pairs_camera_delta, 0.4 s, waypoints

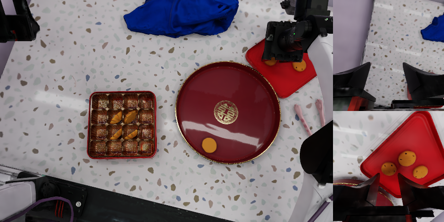R 319 -161 759, 2 -14 99, 100 8 -1, 51. L -341 -193 567, 0 -53 85, 100 1 0, 89. Camera 735, 1 -21 -98

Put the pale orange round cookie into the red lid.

R: position x=-27 y=+30 z=-60 rotation rx=+0.7 ry=+0.2 rz=+0.1 grip=+1 | L: position x=+0 y=+0 z=+0 rotation rx=+0.1 ry=-0.2 rz=-0.1
